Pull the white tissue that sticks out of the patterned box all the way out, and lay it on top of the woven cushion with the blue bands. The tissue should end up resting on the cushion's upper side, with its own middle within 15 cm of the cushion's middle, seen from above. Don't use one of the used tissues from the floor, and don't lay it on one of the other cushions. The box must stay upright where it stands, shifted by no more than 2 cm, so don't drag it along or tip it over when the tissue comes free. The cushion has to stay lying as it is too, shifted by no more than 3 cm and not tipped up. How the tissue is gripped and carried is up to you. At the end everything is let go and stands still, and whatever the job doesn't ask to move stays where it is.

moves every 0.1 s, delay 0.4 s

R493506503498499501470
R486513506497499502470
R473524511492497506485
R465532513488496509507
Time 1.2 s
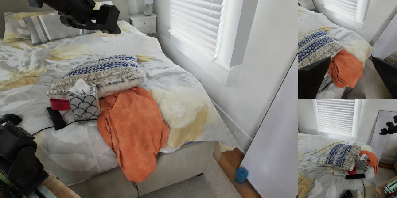C535 R466533390538560570586505449086

R459536515484494512500
R458539516481494514500
R457540517480493514500
R457540517480493515500
R458541518481493514500
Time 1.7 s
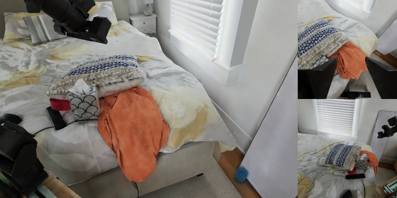C535 R452546396526574561588507454056

R459541518482494513500
R464540518487495509500
R469538517492497507500
R479528514496498503500
R487519510
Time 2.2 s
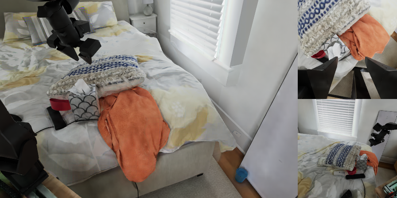C535 R431566404500594534590515460056

R495509505
R499503502
R501499501
R500499500
hold
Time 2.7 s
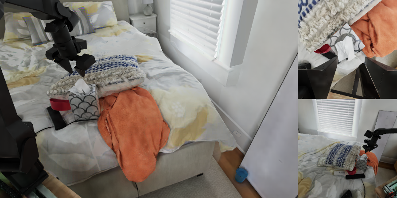C535 R421579410493596526591517461056

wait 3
R500508504
R500516509
R500526511500499500500
R500531510500498500500
R499526507
R499517505
R500508502
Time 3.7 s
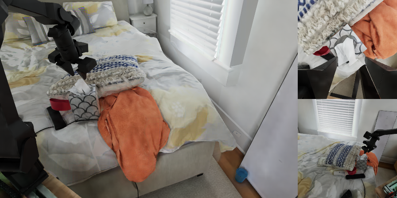C535 R422586413493596526591517462056

R500503500
hold
hold
hold
R500500500500500500495
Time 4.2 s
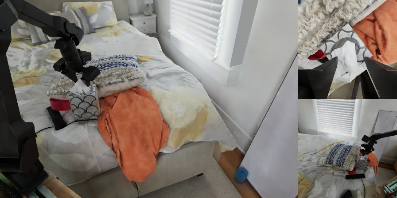C535 R421592415493596526591517463056

R500500500500500500495
R500500500500500500491
R500500500500500500491
R500500500500500500491
R500500500500500500491
R500500500500500500491
R500500500500500500491
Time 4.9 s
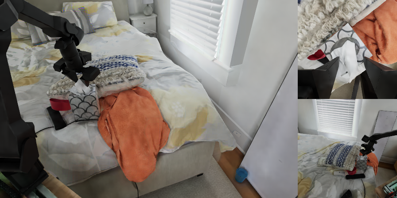C535 R421592415493596526591517463035

R500500500500500500491
R500500500500500500491
R500500500500500500491
R500500500500500500495
R500500500500500500495
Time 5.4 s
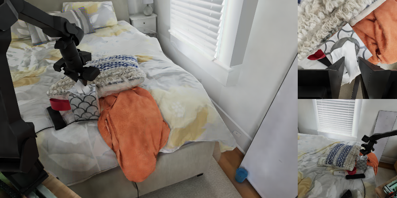C535 R421592415493596526591517463020

R500493500500500500495
R500485500500500500505
R500473500
R500465500
R500459500
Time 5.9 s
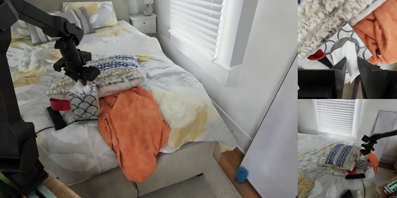C535 R421592415493596526591517463018

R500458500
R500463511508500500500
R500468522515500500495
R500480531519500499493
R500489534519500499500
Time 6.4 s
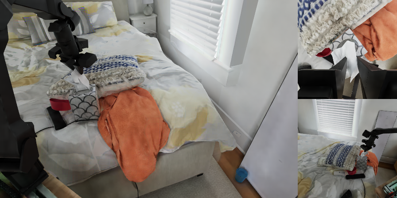C535 R421575415493596526591517463006

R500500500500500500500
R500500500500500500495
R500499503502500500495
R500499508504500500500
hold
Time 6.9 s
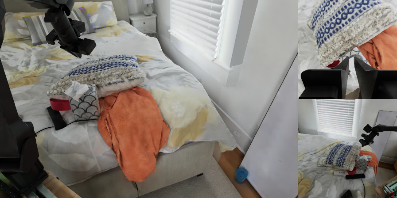C535 R422565427494587548592524468007

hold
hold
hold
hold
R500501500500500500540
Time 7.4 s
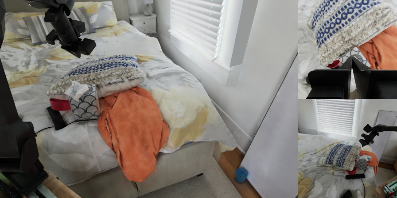C535 R422566426494588548592524468000

R500500500500500500540
R500501499500500500540
R500500500500500500540
R500500500500500500532
R500499501500500500519
R500500499
hold
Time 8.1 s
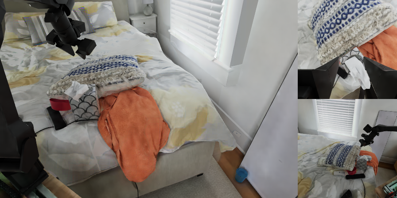C535 R422566426494588548592524468062

hold
hold
hold
hold
hold
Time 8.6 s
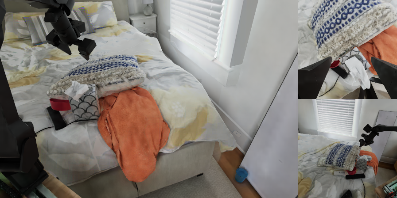C535 R422566426494588547592524468082

hold
R500503491501500502500
R500506483502501503500
R501511468503502508500
R502513458505503513500
R500518453506503517500
R499521453507504518500
R498526458505503515500
R496530464504503512500
R495526479502501506500
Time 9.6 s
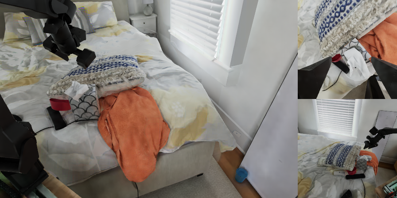C535 R422570410482582554585541466082

R496521489
R497509497
R499504499
hold
hold
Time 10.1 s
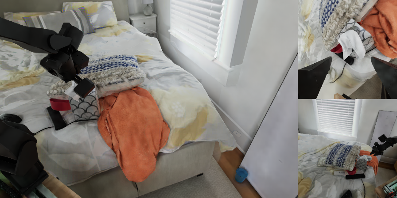C535 R420582395471574560575557466082

R498508505
R496516510499500500500
R493525515
R491528518498499499500
R492523514
R495516510
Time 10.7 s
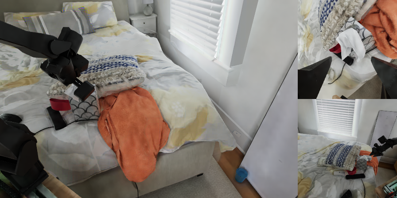C535 R419586397471575560575556466082

R498508505
R500503501
hold
hold
hold
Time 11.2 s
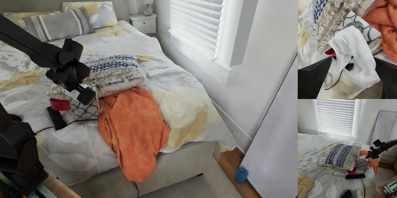C535 R416595403471576558576555466082

hold
R499500500500500500495
R500501500500500500495
R500500500500500500495
R500500500500500500495
R500500500500500500495
R500500500500500500495
R500500500500500500495
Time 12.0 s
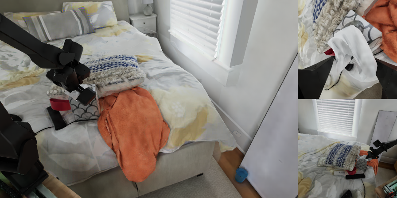C535 R416595403471576558576555466076

R500500500500500500495
R500500500500500500495
R500500500500500500495
R500500500500500500495
R500500500500500500495
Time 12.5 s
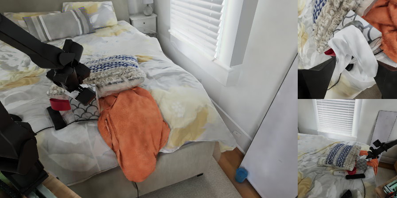C535 R416596403471576558576555466062

R500500500500500500495
R500500500500500500509
hold
hold
hold
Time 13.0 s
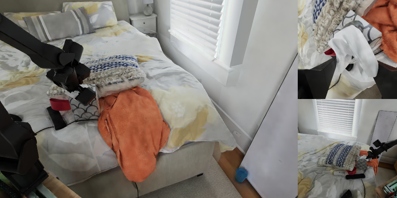C535 R416596403471576558576555466059

R500488500
R500475500
R500470501
R500473500
R500484500
R500495500
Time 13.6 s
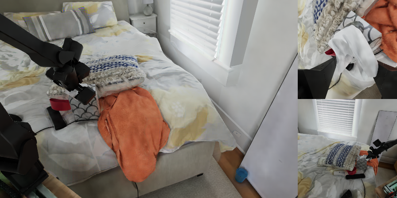C535 R416591403471576558576555466060

hold
hold
R500500511501499498500
R501500522503498496500
R502498540506495491500
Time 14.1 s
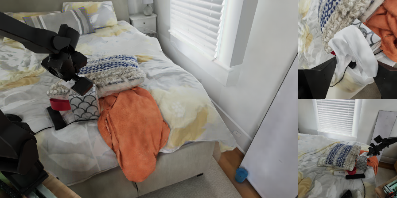C535 R416584404471576558576555466060

R502498551508493486500
R502497558511491481500
R502498559513490479500
R502498560513489477500
R502497560514489477500
R503498560513489477500
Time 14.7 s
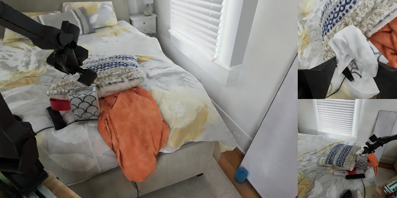C535 R417585422479574563588543479060

R503498560513489478500
R503498560511491481500
R502500559510492483500
R501511555506495489500
R501522551503497494500
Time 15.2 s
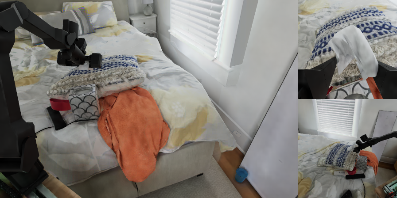C535 R418586452492565576600507505060

R501527535
R500526521
R500519510
R500513506
R500505503
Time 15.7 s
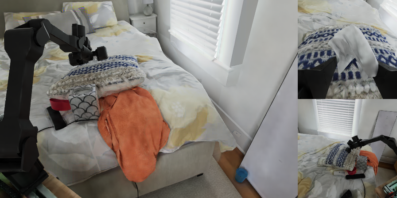C535 R419594477495559581599490513060

hold
hold
hold
hold
hold
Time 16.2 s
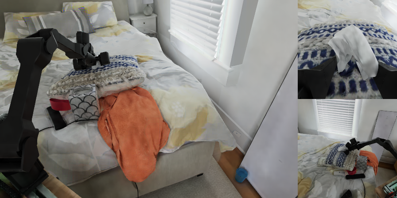C535 R419600480495559581599490513060

R500500500500500500526
R500500500500500501526
R500500500500500500515
hold
hold
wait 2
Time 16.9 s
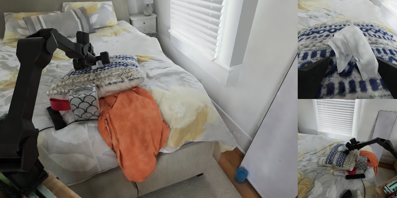C535 R420600480495559581599490513086

R500491494
R500483488
R500470478
R500460471
R500457464
R499457462
R499461462
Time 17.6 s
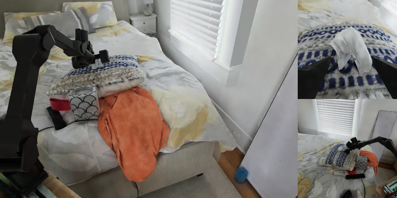C535 R419594475495559581599490513086

R499462463
R499471472
R500481481
R500492491
R500498497
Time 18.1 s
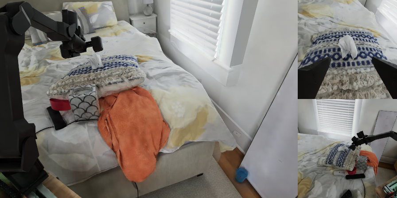C535 R419571458495558581599490513086

hold
hold
hold
hold
hold
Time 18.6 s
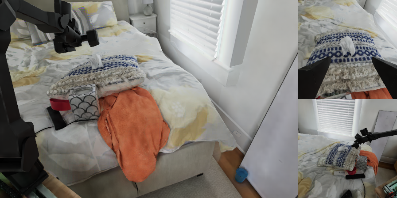C535 R419566453495558581599490513086

hold
hold
hold
hold
hold
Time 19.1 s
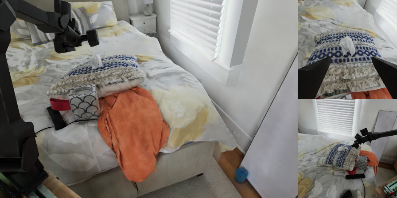C535 R419566453495558581599490513086

hold
hold
hold
hold
